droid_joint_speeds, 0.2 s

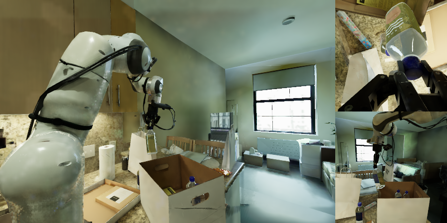R joints -17 19 45 -92 -2 106 -51, 574 274 467, -9 15 -98, -97 19 12, 30. Camera -80 -375 574, 80 60 0, 60 -80 -2

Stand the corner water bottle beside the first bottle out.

[0.52, 0.01, -0.15, -0.07, -0.32, 0.42, 1.41, 0.66]
